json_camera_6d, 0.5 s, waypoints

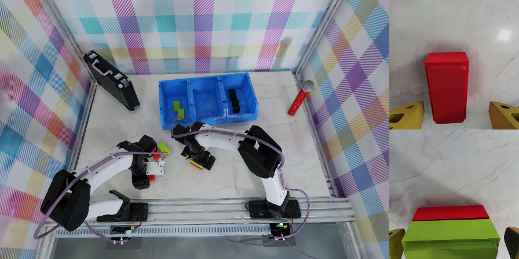R 16 140 982, 6 51 86, 85 43 -31, 86. L -218 207 949, -1 54 84, 19 83 -53, 58. Camera 957, -2 -49 -87
{"right": {"position": [0.016, 0.140, 0.982], "rotation": [0.524, -0.745, 0.412, 0.850, 0.425, -0.311], "gripper": 0.086}, "left": {"position": [-0.218, 0.207, 0.949], "rotation": [0.981, -0.153, 0.115, 0.191, 0.828, -0.528], "gripper": 0.058}}

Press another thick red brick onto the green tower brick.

{"right": {"position": [0.025, 0.111, 0.949], "rotation": [0.512, -0.757, 0.406, 0.858, 0.426, -0.287], "gripper": 0.087}, "left": {"position": [-0.208, 0.207, 0.970], "rotation": [0.979, -0.183, 0.091, 0.204, 0.848, -0.489], "gripper": 0.000}}
